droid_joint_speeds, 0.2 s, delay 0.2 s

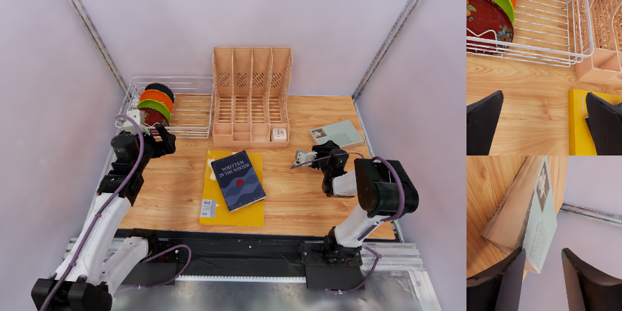R joints -3 100 23 55 -3 -91, 403 -359 65, 92 0 -39, 39 0 92, 40. L joints -4 50 39 -6 0 -14, 324 274 236, 95 -7 -30, 0 -97 23, 84. Camera -108 14 855, 51 2 -86, 1 -100 -1

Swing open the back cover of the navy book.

[0.01, 0.07, 0.32, 0.02, 0.04, 0.00, 0.44, 0.00, 0.00, 0.00, 0.00, 0.00, 0.00, 0.00]
